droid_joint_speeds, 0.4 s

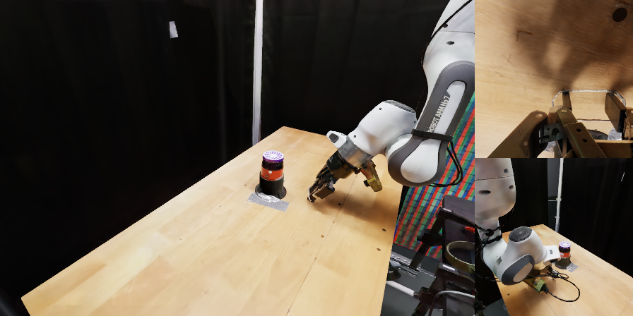R joints -13 31 11 -143 -18 202 -7, 546 55 13, 44 17 -88, -35 94 0, 41. Camera 350 671 473, 56 -68 -48, -77 -63 0

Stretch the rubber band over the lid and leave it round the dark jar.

[-0.03, 0.10, -0.01, -0.02, -0.03, 0.27, -0.01, 0.54]
